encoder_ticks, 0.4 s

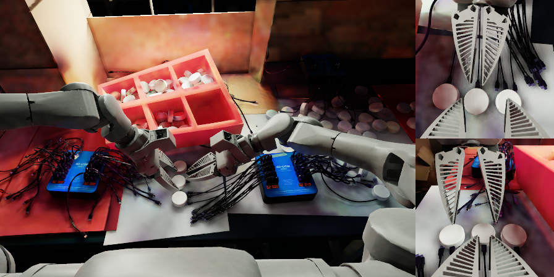R joints -28 -52 -86 -90 41 -2 46, 458 28 45, -4 81 -59, 100 4 -1, 15. L joints -10 58 115 -118 -56 42 -28, 437 81 58, 3 -39 -92, -99 -14 2, 65. Camera -34 -32 801, 65 0 -76, -2 -100 -2
1733,1452,1066,1021,2518,2025,2577,15,1934,2710,3354,709,1413,2530,1726,65

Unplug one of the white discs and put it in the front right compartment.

1733,1452,1066,1021,2518,2025,2577,15,2013,2682,3219,651,1054,2742,2108,59
